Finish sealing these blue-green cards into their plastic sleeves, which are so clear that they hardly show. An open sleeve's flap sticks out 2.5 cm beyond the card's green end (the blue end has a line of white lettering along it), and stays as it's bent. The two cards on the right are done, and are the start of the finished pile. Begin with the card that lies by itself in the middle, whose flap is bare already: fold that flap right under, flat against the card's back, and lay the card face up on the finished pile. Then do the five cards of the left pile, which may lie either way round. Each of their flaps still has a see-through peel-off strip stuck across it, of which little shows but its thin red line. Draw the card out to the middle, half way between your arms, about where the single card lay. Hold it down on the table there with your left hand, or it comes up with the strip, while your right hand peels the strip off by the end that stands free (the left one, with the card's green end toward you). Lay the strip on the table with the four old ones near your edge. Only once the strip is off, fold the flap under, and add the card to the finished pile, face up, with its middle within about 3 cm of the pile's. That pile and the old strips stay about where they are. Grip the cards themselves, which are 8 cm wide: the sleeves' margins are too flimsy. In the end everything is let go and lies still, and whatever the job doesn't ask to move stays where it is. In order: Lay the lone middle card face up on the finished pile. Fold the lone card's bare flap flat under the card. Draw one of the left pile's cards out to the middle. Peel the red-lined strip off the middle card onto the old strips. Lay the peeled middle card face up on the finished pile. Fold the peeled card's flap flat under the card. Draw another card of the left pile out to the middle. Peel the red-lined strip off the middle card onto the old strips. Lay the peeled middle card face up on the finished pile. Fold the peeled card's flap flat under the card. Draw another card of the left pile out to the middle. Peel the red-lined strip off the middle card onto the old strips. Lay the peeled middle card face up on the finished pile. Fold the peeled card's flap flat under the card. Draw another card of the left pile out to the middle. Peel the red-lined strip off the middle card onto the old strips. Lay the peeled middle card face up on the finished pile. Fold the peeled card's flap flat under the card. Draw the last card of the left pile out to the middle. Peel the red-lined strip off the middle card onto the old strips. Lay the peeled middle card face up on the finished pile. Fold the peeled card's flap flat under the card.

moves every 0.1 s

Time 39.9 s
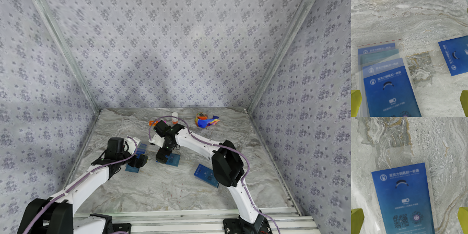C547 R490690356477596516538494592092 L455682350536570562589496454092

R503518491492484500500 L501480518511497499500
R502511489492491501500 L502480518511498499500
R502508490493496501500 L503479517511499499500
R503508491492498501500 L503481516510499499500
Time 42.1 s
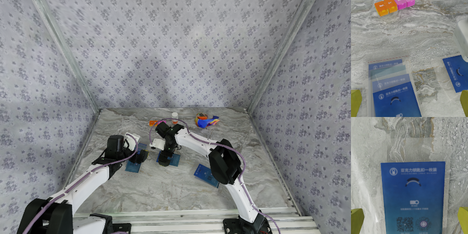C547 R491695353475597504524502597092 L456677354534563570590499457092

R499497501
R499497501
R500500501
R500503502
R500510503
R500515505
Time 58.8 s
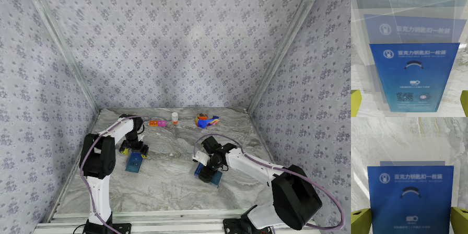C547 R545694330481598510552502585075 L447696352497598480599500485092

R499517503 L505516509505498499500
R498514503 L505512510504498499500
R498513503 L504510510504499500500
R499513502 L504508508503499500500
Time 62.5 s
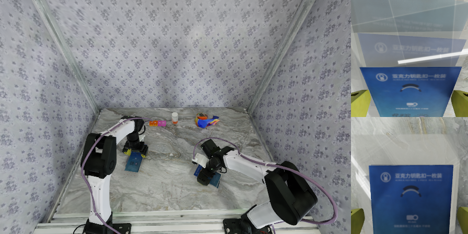C547 R544700330481598510552501585091 L448698355497599484599500486074

R500495501 L504457500500495500490
R499486501 L514465496500484500490
R499477500 L523472495500475500490
R500466499 L537479494500459499490
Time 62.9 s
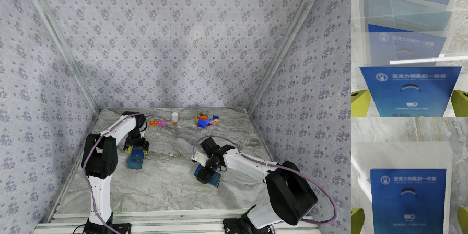C547 R543697332481597511552501585091 L452692355498599483600503501074

R501459497500502501500 L548482496500447498490
R497460495501510503500 L555484498501437498490
R493467494502517504500 L559485500501431498490
R484480494504531506500 L559488502501429498490
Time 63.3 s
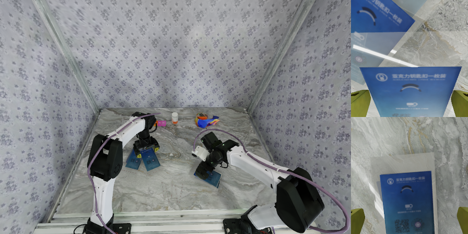C547 R541687333479596516561500580091 L468691352504599483585505552074

R476488498507542508500 L559488507503427498490
R469491504513555510500 L552494509504434497490
R466494511518563511500 L546500511504442497490
R465497516521567510495 L532510511503457497490
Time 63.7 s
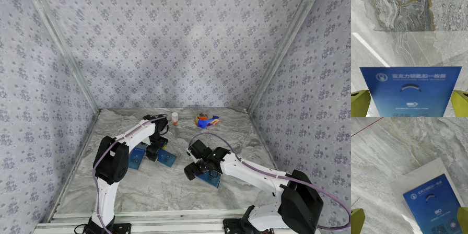C547 R532685330484594529585498552091 L483691352510599490546505588074

R465501520523569509495 L520520508502469497490
R464506525522561506473 L510526506501481497490
R463506526522552506475 L506526505501489498490
R474509522518537504460 L507519507502494497490
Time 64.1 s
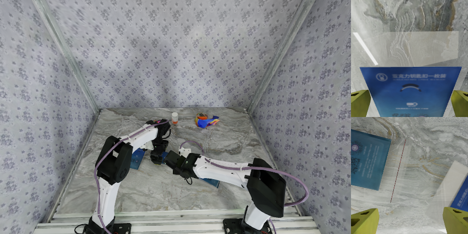C547 R517689334503588548600497500062 L486699353511599493524504597074

R485514516513525502472 L507513507502497497490
R498513509508515500479 L506509506502499497490
R502510506506509499493 L505508503
R501503504505505500500 L504507502
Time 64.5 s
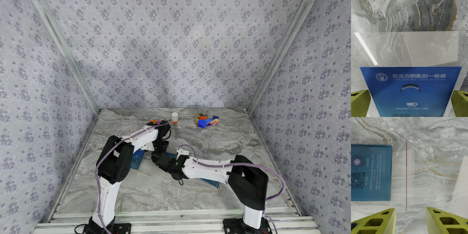C547 R514695337512584553598499479029 L487702354513599494522503598074

R500500504505502500500 L503506502
R500500503504501499500 L503504502
R500500503504500499500 L503504502
R500500502504500498500 L503504502
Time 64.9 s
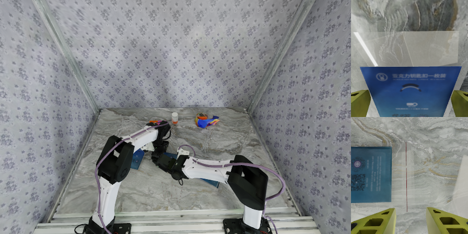C547 R514695337512584553597500478029 L487702354513599495522503598074

R500500502504500498500 L502504502
R501501502503500498500 L501504501
R501501501 L501503501
R502501501 L500503501
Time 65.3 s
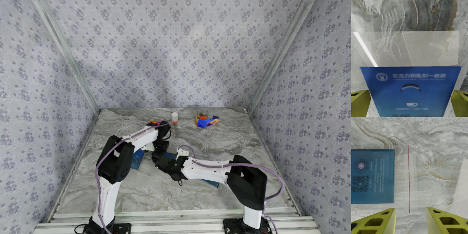C547 R513694338513582556597500478029 L487702354514599495522502598074

L500503500
R501502499 L500503500
R501502499 L500503500
R501502498 L500502500
R501501499 L500502500
L500502500
R501501499 L500502500
R501501499 L500502499
R501501499 L500502499
R501504499 L500502500
R501507499 L500502499
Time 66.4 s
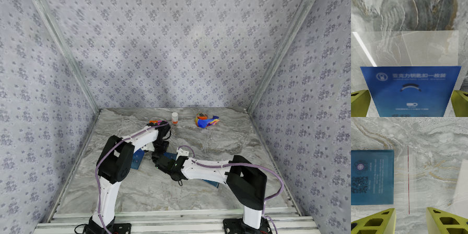C547 R514695338514582556597499478029 L487703354514599495522502598074

R500513499
R498518500
R497518501
R496515501
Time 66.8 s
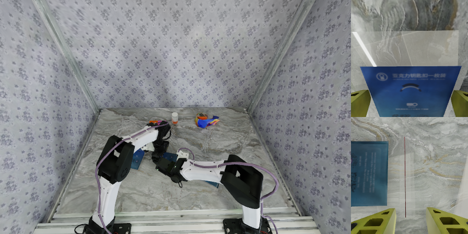C547 R514700337515582555597497478029 L487703354514599495522502598074

R496511501
R496508501
R497506501
R497504501
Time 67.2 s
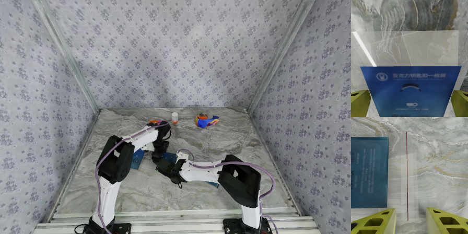C547 R514702338514582556597498478029 L487703354514599495522502598074

R498503500
R499503500
R500503499
R500503499
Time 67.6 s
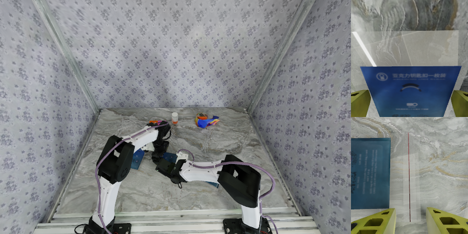C547 R513702338514581557597499478029 L487703354514599495522502598074

R500503499
R500503499
R501503499
R501503498
R501503498
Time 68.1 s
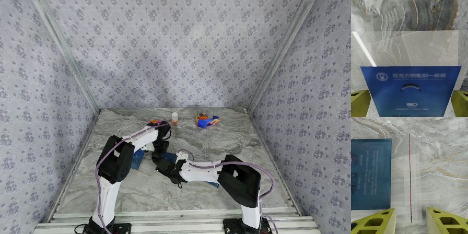C547 R513702338513581557597500477029 L487703354514599495522502598074

R501503498
R501503498
R501503498
R501503498
R501503498498500500471
R501503498498500500471
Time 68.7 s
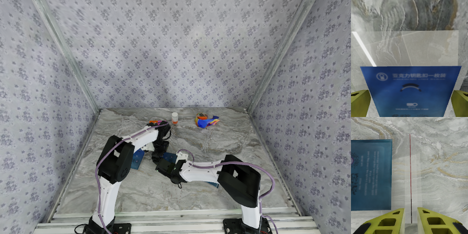C547 R513702338513581557597500477010 L487703354514599495522502598074

R501502498498500500489
R500502498498500500492
R500502498498500501492
R500502498498500501492
R500502498
R500502498
R500502498
R500502498
R500502498
R500502498
R500502498
R500502498
R500502498
R500502498
R500502498
R500502498
R500502498
R500500499
R500497500
R501489504500500500492
R502481509501500500492
